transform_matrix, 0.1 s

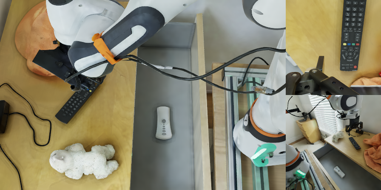R 528 -99 140, 2 -1 -100, 89 -45 3, 86. Camera 308 432 1033, 4 -48 -88, -100 -9 0
matrix: 0.454 0.891 0.024 0.528 0.891 -0.454 -0.011 -0.099 0.001 0.027 -1.000 0.140; gripper: 0.086

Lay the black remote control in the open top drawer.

matrix: 0.476 0.879 -0.001 0.545 0.879 -0.476 -0.001 -0.099 -0.001 0.000 -1.000 0.139
